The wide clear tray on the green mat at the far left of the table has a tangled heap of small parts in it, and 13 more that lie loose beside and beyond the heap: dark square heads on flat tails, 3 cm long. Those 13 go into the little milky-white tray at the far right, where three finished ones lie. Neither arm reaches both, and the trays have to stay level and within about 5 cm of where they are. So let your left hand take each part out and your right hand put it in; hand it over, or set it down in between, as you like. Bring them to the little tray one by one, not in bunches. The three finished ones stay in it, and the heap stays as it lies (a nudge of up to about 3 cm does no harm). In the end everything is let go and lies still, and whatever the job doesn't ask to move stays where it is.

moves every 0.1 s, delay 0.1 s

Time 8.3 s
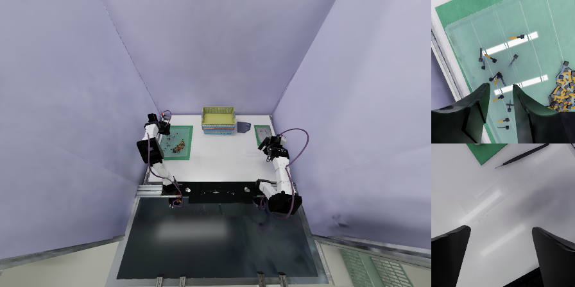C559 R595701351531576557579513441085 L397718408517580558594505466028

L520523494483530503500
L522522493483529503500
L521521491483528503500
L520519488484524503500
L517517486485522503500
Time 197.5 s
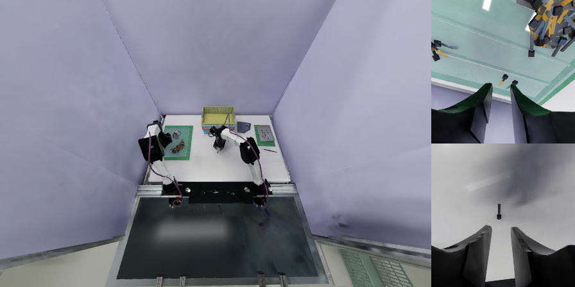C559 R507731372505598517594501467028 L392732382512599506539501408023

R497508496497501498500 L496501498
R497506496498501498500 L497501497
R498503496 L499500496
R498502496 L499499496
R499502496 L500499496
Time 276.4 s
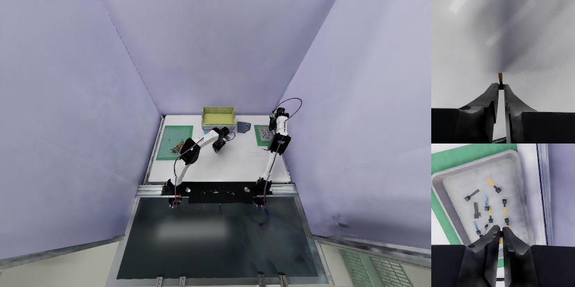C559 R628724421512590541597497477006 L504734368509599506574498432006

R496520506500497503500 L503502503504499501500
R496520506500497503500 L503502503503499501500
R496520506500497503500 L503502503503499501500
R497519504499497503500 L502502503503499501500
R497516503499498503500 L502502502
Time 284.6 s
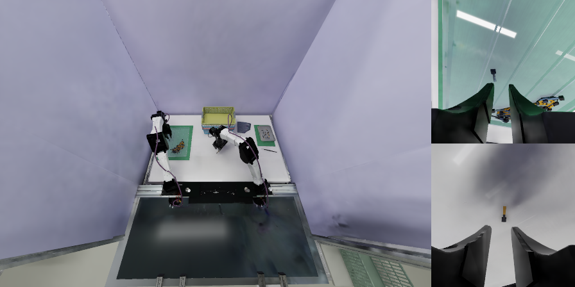C559 R506731372510599514577502437029 L396733405495599511592500539019

R501506493497501497500 L493494502
R501504494497501497500 L493494502
R501504493497501497500 L493494502
R501504493497501497500 L493494502
R500503495498501497500 L493494502
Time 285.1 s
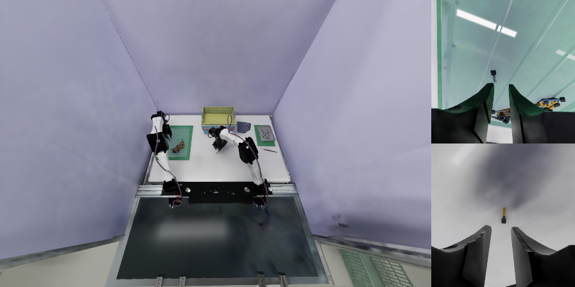C559 R506733372510599513577501436029 L396734404495599510592501539019

R501500496 L495494502
R502498497 L498496501
R503497499 L500498500
R503498500 L502499499
R502498501 L502499499
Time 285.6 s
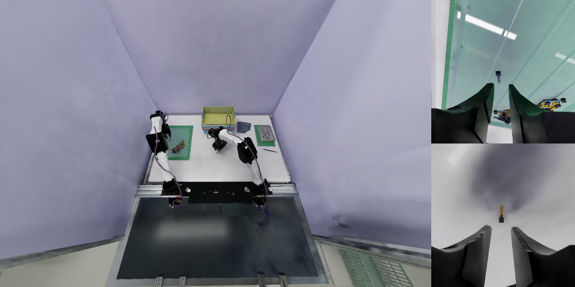C559 R506734370512599511577498436029 L394733405494599512592501540019

R501499502 L502499499
R501499502
R501499502
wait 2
R498505499 L498505499
R497510497 L496509499
R495513496 L496513499
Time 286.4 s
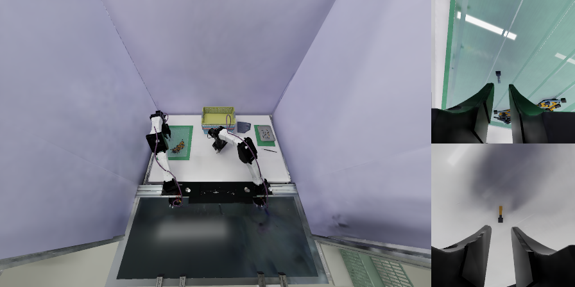C559 R506733371513599511576498436029 L394733405494599512592501540019

R496513496 L497513499
R498515496 L497514499
R499517496 L497513500
R501516497 L498512501
R501517497 L498512501
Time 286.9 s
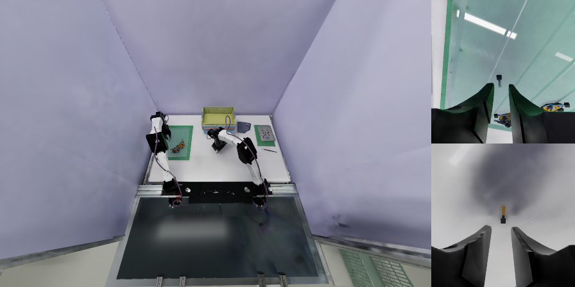C559 R505735370512598513576499436029 L394735405494599511591501541019

R500517497 L497511502
R501519496 L498513501
R501519496 L498513501
R501517496 L498511500
R501514497 L498508501
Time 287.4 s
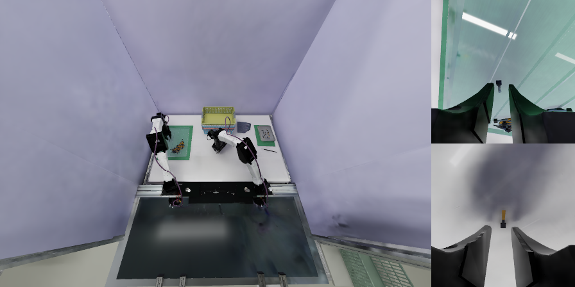C559 R505737370512598513576499435029 L394738405494599511591501541019

R501512496 L498507501
R501512496 L498506500
R501512496 L498506500
R502512496 L498506499
R502510496 L499504500
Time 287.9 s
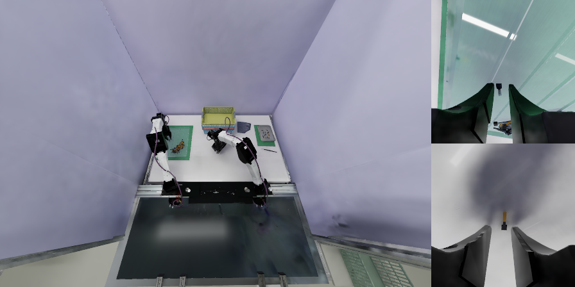C559 R505739370512598513576499435029 L394739405494599511591501541019

R501506497 L499502500
R499502499
hold
hold
R500501498
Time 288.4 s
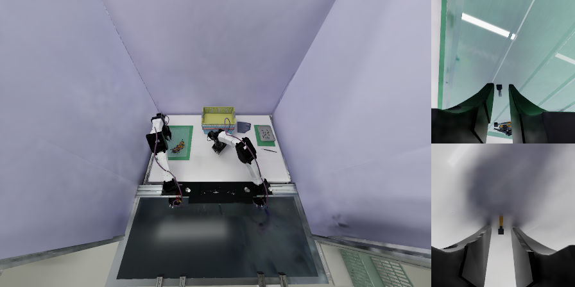C559 R505740370513598512576498435029 L393739405494599511591501540019

R500501498
R500501498
R500501498
R500501498
R500501498
R500501498
R500501498500500500475 L499501500500500500488
R500501498500500500475 L500501500500500500488
R501501498499500500484 L498501500500499501492
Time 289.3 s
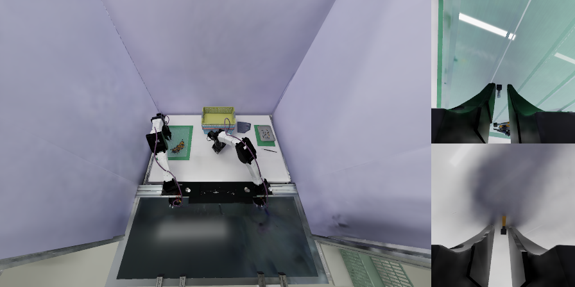C559 R505740370512598513576499435014 L394739405496599512592499540011

R502501498 L497501499
R501501498 L497501499
R501501498 L497501499
R501495498 L497495499499499502506
R501489498 L497489499
R501484499 L497484499
R501479499 L497480499
R501479499 L498480499
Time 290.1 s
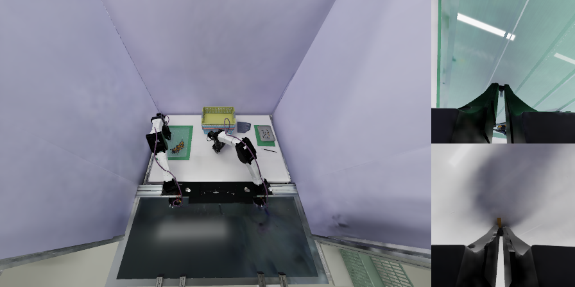C559 R505740369513598512576498435006 L393739405495599513592500540007

R499480501 L501484499
R497481503 L503488497
R496482504 L504489497
R496482505502499502500 L503489498
R496482505502499503500 L503490499
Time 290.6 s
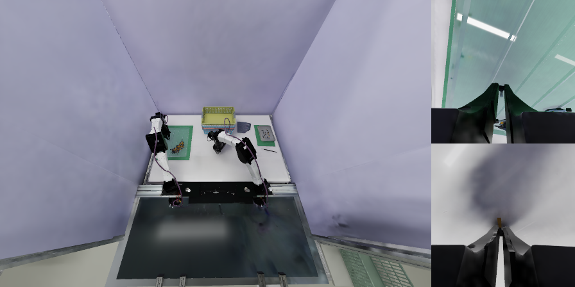C559 R506739368515598510576495435006 L392737405494599512591501540007

R496484504502499503500 L503491499
R498489502 L503495499
R499490501 L503499498
R498491502
R498491502
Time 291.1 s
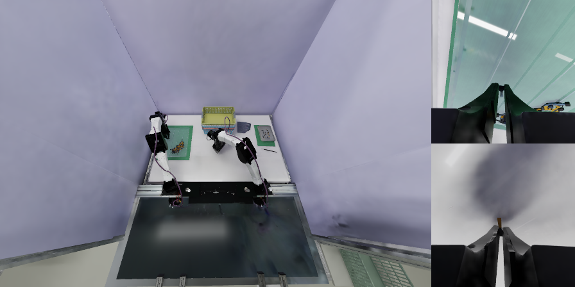C559 R505737369514598511576496435006 L393734404494599511591501540006

R498493502
R499496501
hold
R501502500
R501503500
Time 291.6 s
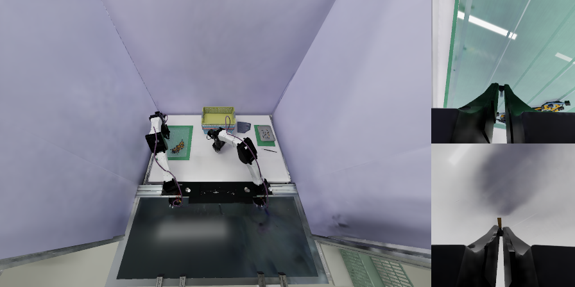C559 R505735369512599512577499436006 L393734404494599511591501541006

R501503500
R501502500
R501503500
R501503500
R501502500
R501502500
R501502500
R507495501 L505493498500501500500
R513488502 L510487495501503500500
R526485503501499498500 L522484488500505500500
R537482502501498498500 L532481480500507500500
R546485502501497497500 L539477476501508500500
R547488504502496497500 L540473479504509501500
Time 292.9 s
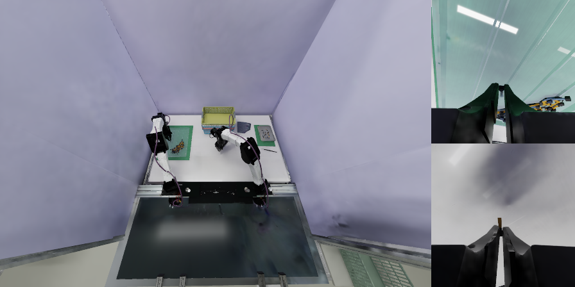C559 R511731370512599512577499436006 L398735400496600507593502537006

R545492508503495497500 L538475482506508501500
R544496510503494497500 L537482481505508500500
R543497512504493497500 L537487479504508500500
R543498513504493497500 L538489479503508500500
R543497514504493496500 L539489480504507500500
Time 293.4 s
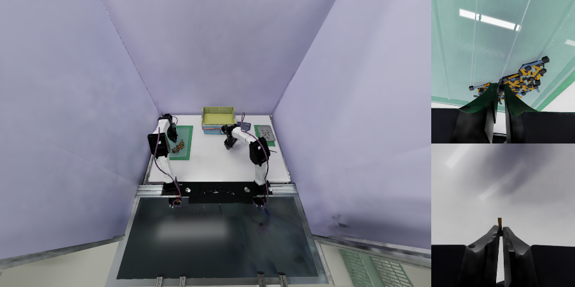C559 R530727372512598513578498437006 L413730392496600509596501526006

R543497516504494496500 L540489481504507500500
R544498516504493496500 L539489480504507500500
R544499515504493496500 L539490480503507500500
R544499516504493496500 L539492480503507500500
R543498518504493496500 L539493480502507500500
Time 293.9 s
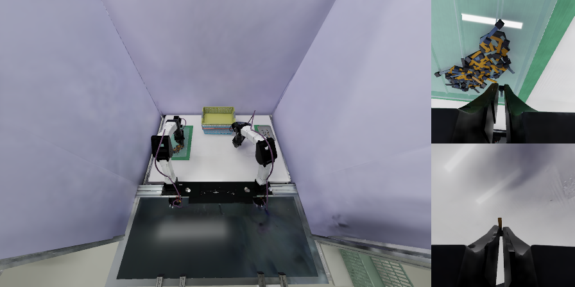C559 R547726376513598515580499440006 L429729385497599511599501516006

R542499519504493496500 L539494479502507500500
R542499519504493496500 L538493479502506500500
R542500520504493496500 L538493480502506500500
R541499521504493497500 L538493481502506500500
R540498523504493497500 L539494482502506499500
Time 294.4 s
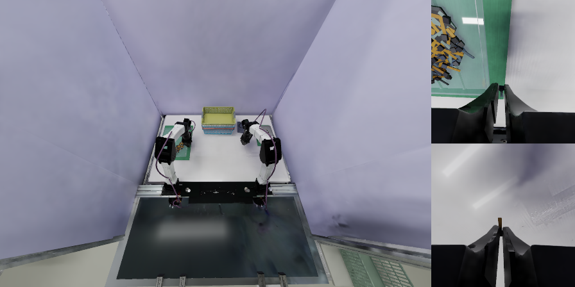C559 R564725382514597519583499444006 L445728379498599512600501505006

R539498525504493497500 L539495481501506499500
R537497529504493498500 L539495482501506500500
R535498533505493499500 L539494483501506500500
R535502534504493499500 L539494485501506500500
R535508532502493499500 L539494488501506500500
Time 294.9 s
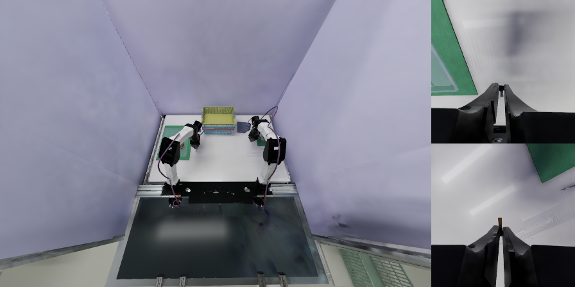C559 R580721389516596524585499447006 L462728374500599512600501494006

R534509532501493499500 L539494491501505500500
R534508533502493499500 L540497492500506500500
R534507534502493499500 L539501490498506501500
R534508533502493499500 L537503488497506502500
R534509533501493499500 L537503489497506502500
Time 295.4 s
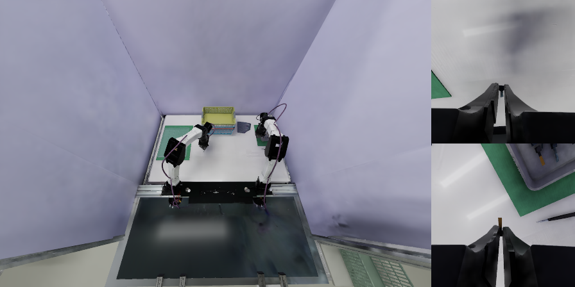C559 R595721399516595528587500450006 L480727372503599515599499484006

R534511530500493499500 L537502490498506502500
R531512528500494499500 L533502492498506502500
R529513526499494500500 L530503492498505502500
R524514522499495500500 L523504493498504503500
R520515521499495500500 L519504493497504503500
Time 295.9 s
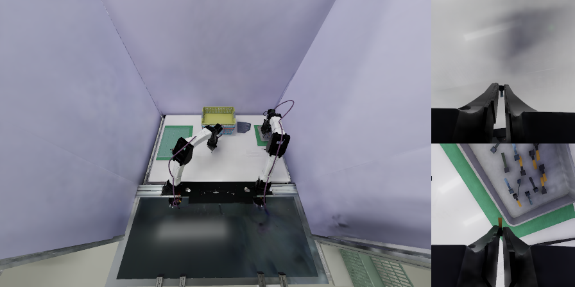C559 R609721410517593532589500454006 L496728371505599515597499475006

R515517515498495500500 L514504494497503503500
R513517514498496501500 L511505494498503503500
R510517513498496501500 L508505493498502503500
R509517511499497501500 L506505493498502503500
R507518509 L505505494498502502500
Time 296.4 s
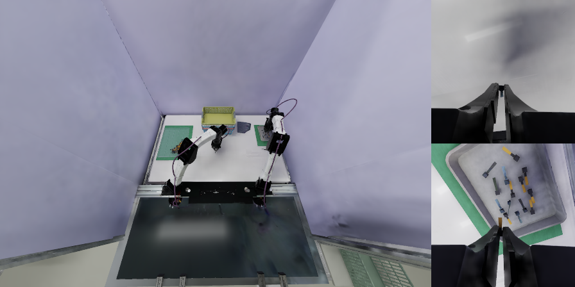C559 R616722415516593533590499457006 L503731371505599514596500471006

R505518508 L503505495498501502500
R504519510 L501506495
R504520510 L502506495
R503521509 L502507495499501502500
R503521508 L502508495
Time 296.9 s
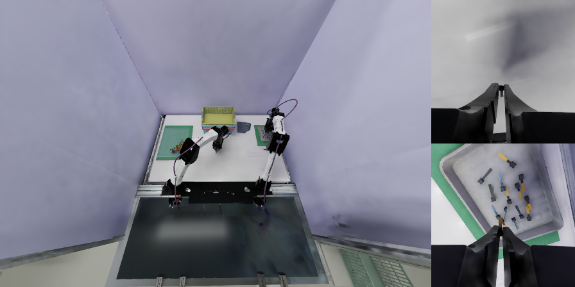C559 R618725416516593532591499458006 L505733370504599513596500470006

R502518508 L501506496
R501515509 L500504498
R501515509 L499503498
R501515509 L498503497
R501515509 L498503497
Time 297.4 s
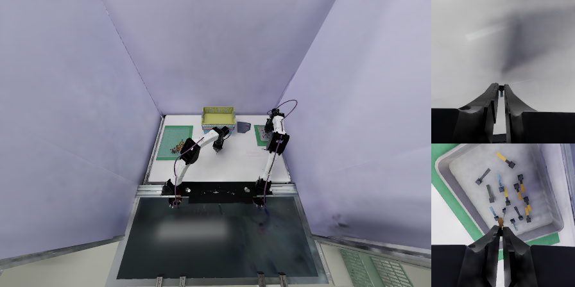C559 R619726416516594532591499458006 L506734370504599513595500470006

R501515509 L498503497
R501513508 L498503497
R500506506 L498503497
R500499505 L498503497
R501494504 L498503497
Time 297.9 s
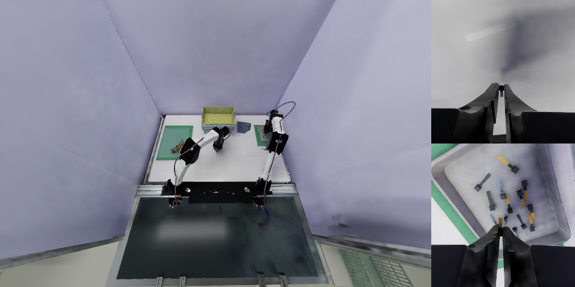C559 R619731417514594530591500459006 L506734370504599514595501470006

R500495502 L498502498
R500497500
R499498499
R499498498
R499498499
R500498499
R500498499
R499498499
R499499499
R499499498
R499499498
R500499498
R500506499 L500504500
R500513499 L500509500
R499516499 L500512500
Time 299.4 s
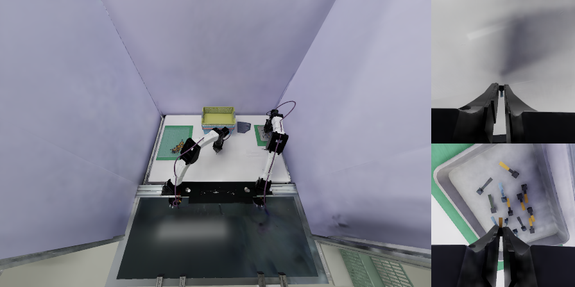C559 R619730418515593532591500459006 L505735369503599513595501470006

R500517499 L501512500
R500512501 L501510501
R501509503 L501509501
R501508502 L501508501
R500507501 L501508501
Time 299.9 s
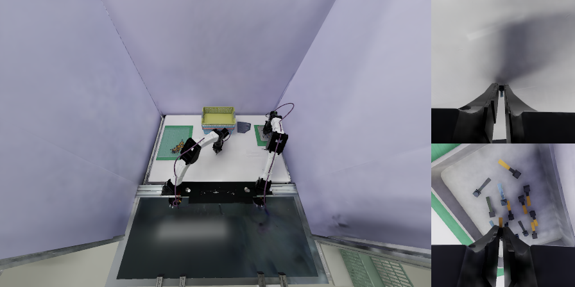C559 R619735418514594531591500459006 L505738369503599513595501470006

R500506501501500499511 L501507500499501500514
R500504500501500499511 L500507500499501500513
R500503501501500499509 L499506499499501500510
L499505499
L499504499
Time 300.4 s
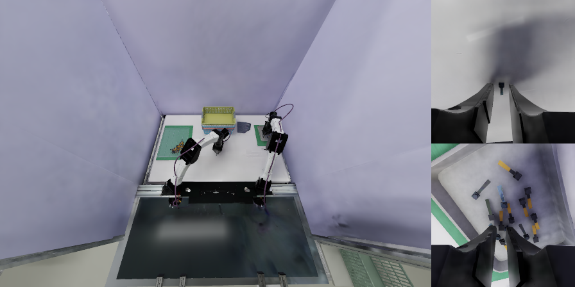C559 R619736418515594532591500459015 L505739369503599514595501470019

L500502499
R499490500 L500497500
R499480500 L500492499
R495467496500499500500 L500484499
R490455492 L500477499
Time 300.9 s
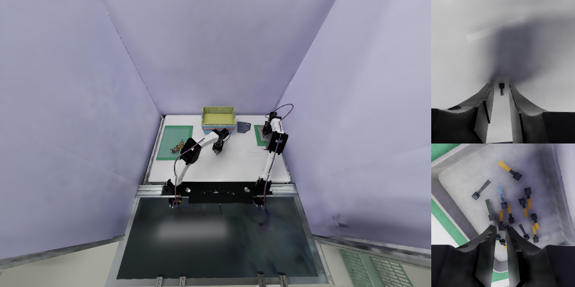C559 R619736418515594532591500459015 L505740369503599513595501469019

R480459483499499501500 L497469496500500500508
R471465474 L495465493501499499508
R464475469498499501505 L489467486502499499514
R462486466497500501505 L486465483504498498509
R465493473499501501505 L484467479505498497515
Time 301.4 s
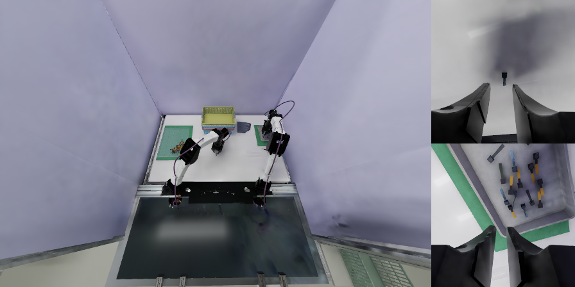C559 R610725410513594530592500462018 L503736367501599512595502469031

R467498474 L486472481507498496510
R468499476500503500500 L488478483507497496516
R468496478500503499500 L489481484507497496510
R467495480 L490482486508497496516
R466496479500503499500 L489482486508497496510
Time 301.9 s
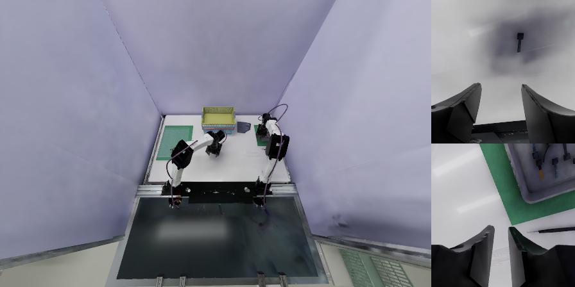C559 R596724398510596527593500464021 L495731357502599514596502471054

R466498477500503500506 L489482485508497496516
R467498477499503500506 L489482486508496496510
R467500477499503500506 L489483485508496496516
R466500478499503500500 L488484485508496496510
R465501478499504500500 L488485485508496496512
